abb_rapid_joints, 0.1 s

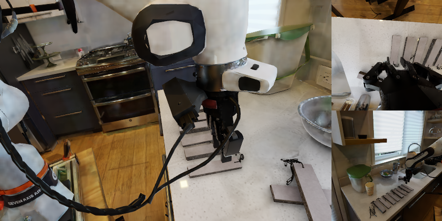R joints -20 4 -11 -128 2 133 -13, 458 -277 64, 1 -1 -100, 35 94 0, 45. Camera 241 -516 369, 33 80 -49, 87 -46 -17
MoveAbsJ [-20.2,3.7,-11.1,-128.1,1.7,132.8,-12.7], vmax, fine, tool0;
g_MoveTo 45.0;

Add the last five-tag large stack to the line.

MoveAbsJ [-22.5,9.0,-11.2,-119.2,3.1,128.5,-29.8], vmax, fine, tool0;
g_MoveTo 51.7;
